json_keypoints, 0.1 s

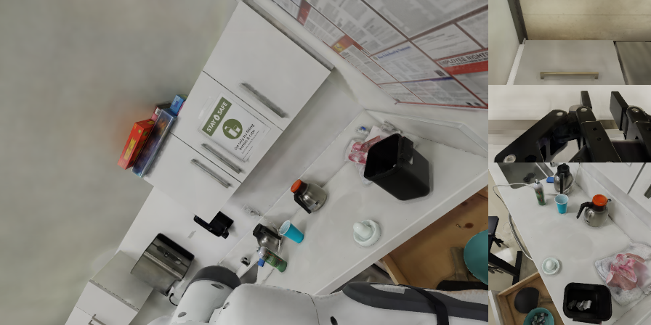R 299 -479 -127, 44 23 -87, -46 89 0, 26. Camera 108 -664 597, 66 75 -7, 40 -43 -81
{"arm": {"points": [245.9, -506.6, -22.7, 309.5, -499.0, -126.8, 288.3, -458.2, -126.6]}}

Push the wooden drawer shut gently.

{"arm": {"points": [263.4, -496.9, -21.4, 326.7, -489.5, -125.7, 305.4, -448.4, -125.4]}}
